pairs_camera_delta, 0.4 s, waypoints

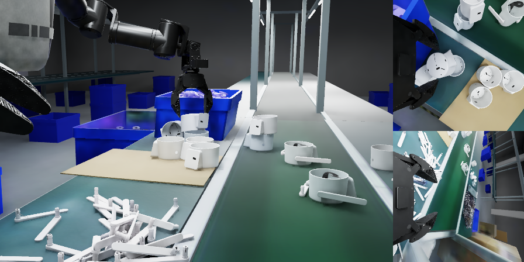R -146 -7 395, 80 53 28, 19 21 -96, 92. L -14 -44 1460, 3 100 7, -95 5 -31, 92. Camera 319, 0 -98 -18

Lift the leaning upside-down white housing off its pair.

L: position x=-1 y=+21 z=+1 rotation rx=-0.1 ry=+0.0 rz=+0.1 grip=-4
